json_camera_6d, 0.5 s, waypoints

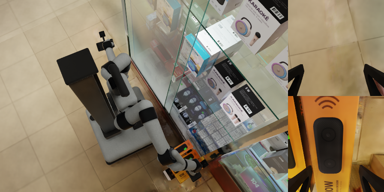R 312 507 1639, 1 34 94, 52 80 -30, 70. L -319 -420 2013, -19 -23 95, 94 -31 11, 89. Base. Camera 1554, 0 -34 -94
{"right": {"position": [0.312, 0.507, 1.639], "rotation": [0.854, -0.492, 0.171, 0.520, 0.801, -0.296], "gripper": 0.070}, "left": {"position": [-0.319, -0.420, 2.013], "rotation": [-0.270, -0.922, -0.277, 0.944, -0.311, 0.114], "gripper": 0.089}, "base": [0.000, 0.000, 0.000]}

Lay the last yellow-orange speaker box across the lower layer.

{"right": {"position": [0.281, 0.468, 1.562], "rotation": [0.856, -0.486, 0.178, 0.518, 0.805, -0.289], "gripper": 0.072}, "left": {"position": [-0.319, -0.420, 2.013], "rotation": [-0.268, -0.922, -0.278, 0.943, -0.310, 0.118], "gripper": 0.089}, "base": [0.000, 0.000, 0.000]}
